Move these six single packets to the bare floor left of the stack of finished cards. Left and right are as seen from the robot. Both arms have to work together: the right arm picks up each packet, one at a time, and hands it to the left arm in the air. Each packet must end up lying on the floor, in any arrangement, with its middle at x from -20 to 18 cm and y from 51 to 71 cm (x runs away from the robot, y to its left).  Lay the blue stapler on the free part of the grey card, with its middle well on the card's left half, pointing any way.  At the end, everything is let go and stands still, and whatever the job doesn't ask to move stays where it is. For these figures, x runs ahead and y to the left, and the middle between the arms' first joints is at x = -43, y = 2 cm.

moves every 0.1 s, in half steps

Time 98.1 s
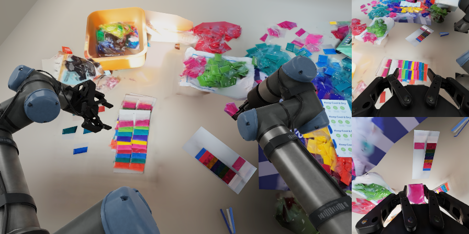C562 R555690356470595511441491420048 L445686350559581504506501400083

R393428453509464508490 L603426479500506511500
R392426457509462508490 L603426479499506510500
R392426457510464510490 L603426479499504510500
R390426461510462510490 L604426481500504508500
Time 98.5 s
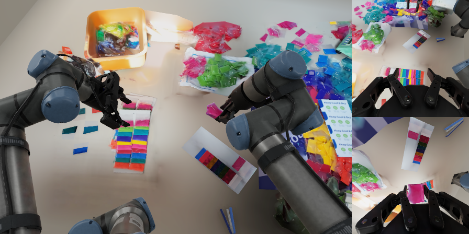C562 R536677348463593508462493408048 L463673347553585502502500400083

R390426461509464511490 L603426482500506508500
R386426469509462511490 L603426485499506510500
R386426471510464510490 L604426486499506510500
R396434484510462510490 L593434489499506510500
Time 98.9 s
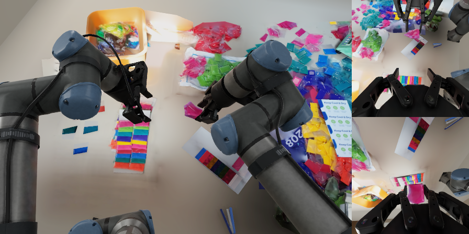C562 R516663343456590505485498401048 L482660344548588499499500400083

R411444492509464508490 L580444494500506508500
R431458500506476506490 L561458497500504506500
R443466498501490501490 L551464499
R462478499 L534476499
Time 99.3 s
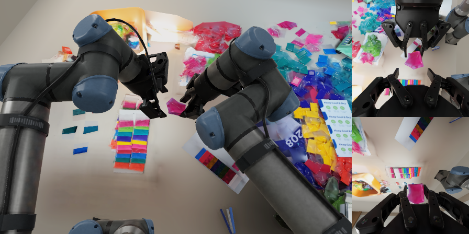C562 R504656342453588501498500400048 L493652344546589498497500400083

R472482501 L525482499
R486492500 L513492498
R494496500 L507494498
hold
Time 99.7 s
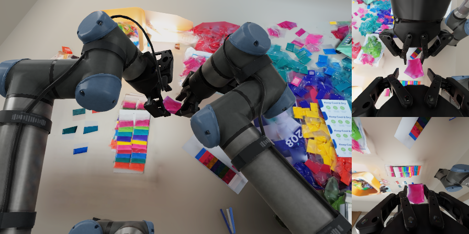C562 R501654342453588501498500400048 L495651344546589498497500400083

hold
L501498499500500500460
L500498497500500500460
L500498497500500500460
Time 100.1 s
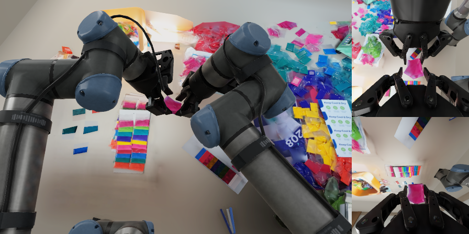C562 R501654342453588501498500400048 L495650343546589498497500400061

L500498497500500500460
L500500500500500500460
L500500500500500500460
R497500500500500500516 L500500500500500500460
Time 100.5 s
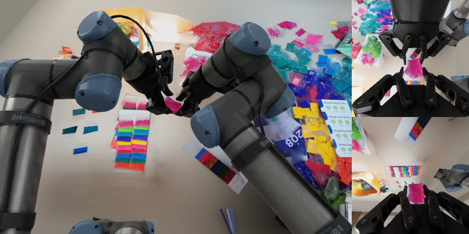C562 R501654342453588501498500400048 L495650343545589498497500400057

R497500500500500500516
R499500499500500500516
R500498500501500501511
hold
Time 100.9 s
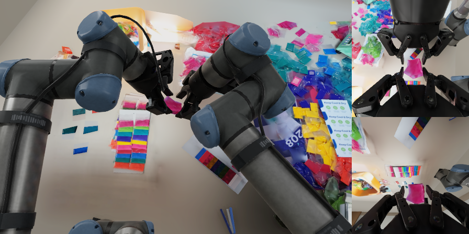C562 R501654342453588501498500400064 L495650343546589498497500400057

hold
hold
L493506507
L472522529
L436548561497498500490
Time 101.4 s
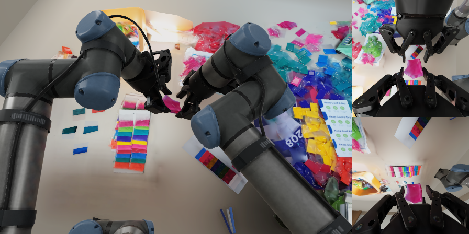C562 R501654342453588501498500400064 L493652346546589498497500400057

L397576587494494500490
L358600602491494497490
L326620604490492496490
L293638595490492493490
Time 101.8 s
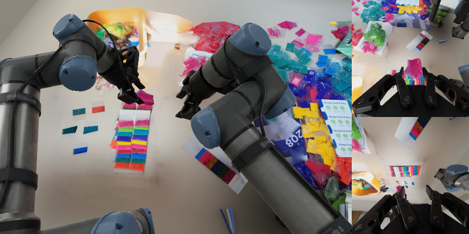C562 R501654342453588501498500400064 L466670364547588496501495400057

L268650574493490490490
L251660547494492486490
L244666513497490480490
L249668479499490477490
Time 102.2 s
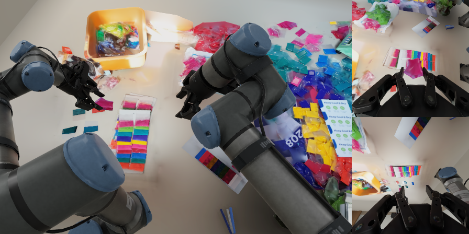C562 R501654342453588501498500400064 L421699372556583496506491401057

L264664446502488474490
L289656423507488476490
L317644405508486477490
L348630399512486479490
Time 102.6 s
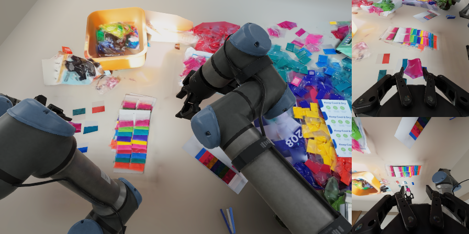C562 R501654342453588501498500400064 L384727358567574504513494401057

L382610401511488480490
L412590413511490483490
L440566432508492488490
L465542456507494493490
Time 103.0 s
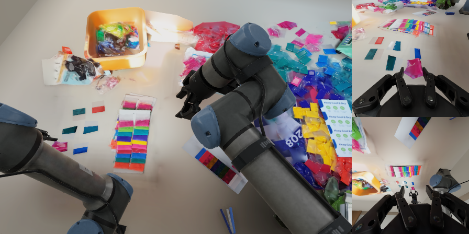C562 R501654342453588501498500400064 L368742343573566513518499402057

L487518479
L498506493
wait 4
R498504496501498499500
R500518483503490497500
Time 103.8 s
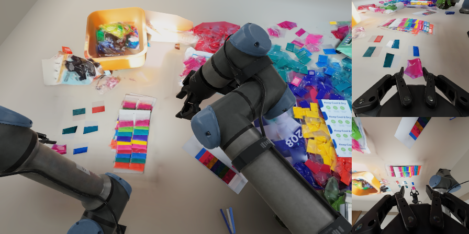C562 R501655342453588501499501400064 L367744342574566515519500402057

R501538462507480493500
R504558440510470490500
R508574422515460487500
R516590408517450485500
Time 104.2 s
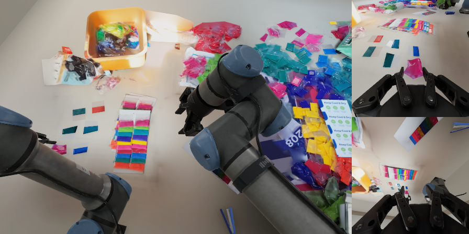C562 R502666331459591498519507402064 L367744342574566515519500402057

R524604393519442485500
R536618385519436483500
R545628377521430481500
R558634376521426481500
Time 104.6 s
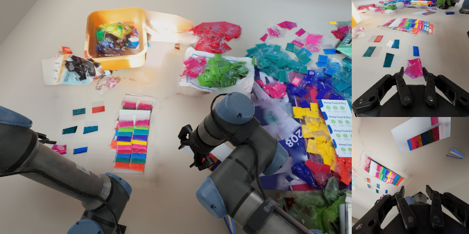C562 R510688309470595495558514420064 L367744342574566515519500402057

R571638374519422483500
R582640379518422481500
R591638385518422481500
R595634395517424483500
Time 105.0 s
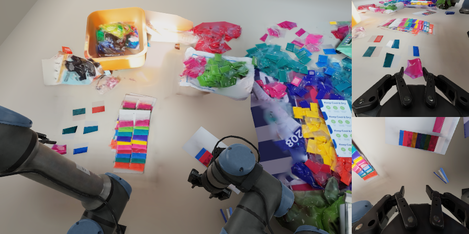C562 R525713287484599495590513459064 L367744342574566515519500402057

R600628404512426484500
R597618419510432484500
R593606431510438484500
R585590446510446487500
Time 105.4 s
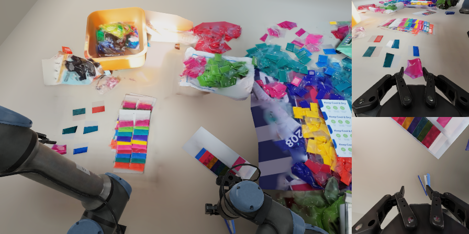C562 R543734273495600498600505501064 L367744342574566515519500402057

R571574457507454490500
R555554472504466493500
R532534484501480496500
R514514494500492497500
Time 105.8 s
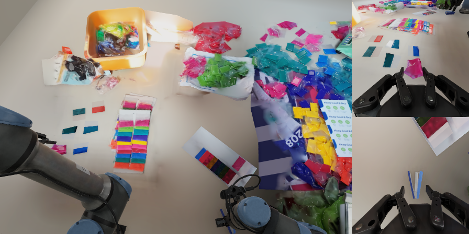C562 R552743268500600500598500520064 L367744342574566515519500402057

R503504497
hold
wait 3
R500502500 L500502500
R500504500
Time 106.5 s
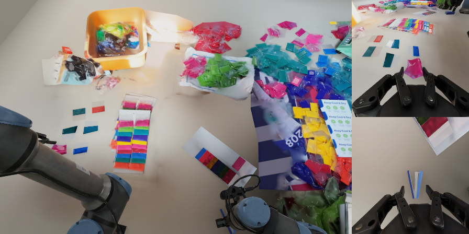C562 R552744267500600499598500521064 L367744342574566515519500402057

R500506500 L500504500
R501506501
R501506501 L500504500
R499506501 L500504500
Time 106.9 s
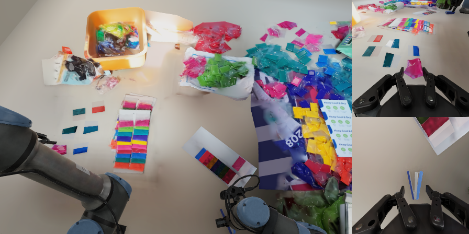C562 R552745267500600499598500521064 L367744342574566515519500402057

R500506500 L500504500
R500506500 L500504500
R501506501
R499506501 L500504500
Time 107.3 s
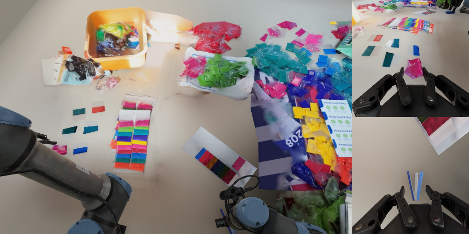C562 R552746267500600499598500521064 L367745342574566515519500402057

R500506500 L500504500
hold
R500502500501500501460 L500502500500500500527
R499500501501500501460 L500500500500500500527
